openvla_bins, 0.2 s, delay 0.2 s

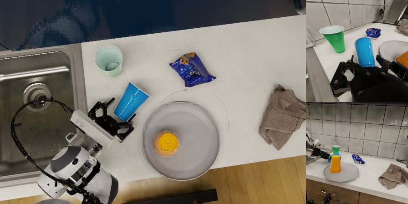R -96 17 871, 54 -64 55, 80 59 -11, 85. Camera 907, 0 -18 -98

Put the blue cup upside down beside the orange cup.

131 125 129 129 126 127 201
